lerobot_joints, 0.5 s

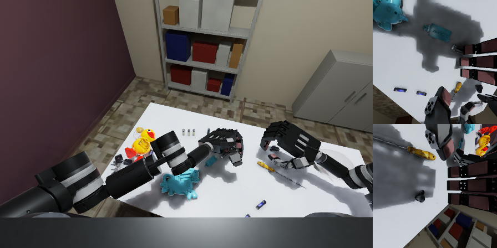R joints 105 -50 -95 -79 -36 -57 76, 492 -373 82, -17 93 -32, 98 16 -5, 36, tips -22 93 159, -33 127 156, -38 150 133, -35 168 107. L joints 31 111 151 57 -9 -38 115, 445 -218 82, -23 -97 -9, -62 7 78, 76, tips -26 -97 158, -9 -176 184, -16 -199 159, -9 -213 126. Torso joints 13. Base. Camera 111 2 738, 64 0 -77, 0 -100 0
{"right_j1.pos": 104.8, "right_j2.pos": -50.1, "right_j3.pos": -94.9, "right_j4.pos": -79.1, "right_j5.pos": -36.0, "right_j6.pos": -57.3, "right_j7.pos": 76.2, "right_grip.pos": 31, "right_thumb_x.pos": -22.1, "right_thumb_y.pos": 93.0, "right_thumb_z.pos": 159.2, "right_index_x.pos": -32.9, "right_index_y.pos": 127.1, "right_index_z.pos": 155.7, "right_middle_x.pos": -37.8, "right_middle_y.pos": 149.6, "right_middle_z.pos": 133.3, "right_ring_x.pos": -35.5, "right_ring_y.pos": 167.9, "right_ring_z.pos": 106.6, "left_j1.pos": 31.5, "left_j2.pos": 111.1, "left_j3.pos": 150.9, "left_j4.pos": 57.0, "left_j5.pos": -8.8, "left_j6.pos": -37.6, "left_j7.pos": 115.4, "left_grip.pos": 62, "left_thumb_x.pos": -25.9, "left_thumb_y.pos": -96.9, "left_thumb_z.pos": 158.4, "left_index_x.pos": -8.5, "left_index_y.pos": -176.2, "left_index_z.pos": 183.9, "left_middle_x.pos": -15.8, "left_middle_y.pos": -198.6, "left_middle_z.pos": 159.1, "left_ring_x.pos": -9.2, "left_ring_y.pos": -212.8, "left_ring_z.pos": 126.0, "t1.pos": 12.5, "forward.pos": 0.0, "left.pos": 0.0, "turn_left.pos": 0.0}

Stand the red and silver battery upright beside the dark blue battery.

{"right_j1.pos": 104.8, "right_j2.pos": -50.1, "right_j3.pos": -94.9, "right_j4.pos": -79.1, "right_j5.pos": -36.0, "right_j6.pos": -57.3, "right_j7.pos": 76.2, "right_grip.pos": 31, "right_thumb_x.pos": -23.0, "right_thumb_y.pos": 93.1, "right_thumb_z.pos": 158.5, "right_index_x.pos": -33.1, "right_index_y.pos": 126.6, "right_index_z.pos": 155.3, "right_middle_x.pos": -37.9, "right_middle_y.pos": 149.4, "right_middle_z.pos": 133.1, "right_ring_x.pos": -35.5, "right_ring_y.pos": 167.8, "right_ring_z.pos": 106.4, "left_j1.pos": 32.5, "left_j2.pos": 111.1, "left_j3.pos": 149.3, "left_j4.pos": 56.5, "left_j5.pos": -9.3, "left_j6.pos": -36.3, "left_j7.pos": 117.9, "left_grip.pos": 62, "left_thumb_x.pos": -25.7, "left_thumb_y.pos": -97.1, "left_thumb_z.pos": 158.2, "left_index_x.pos": -8.6, "left_index_y.pos": -175.9, "left_index_z.pos": 183.7, "left_middle_x.pos": -15.1, "left_middle_y.pos": -199.1, "left_middle_z.pos": 159.4, "left_ring_x.pos": -10.4, "left_ring_y.pos": -214.0, "left_ring_z.pos": 127.1, "t1.pos": 12.5, "forward.pos": 0.0, "left.pos": 0.0, "turn_left.pos": 0.0}
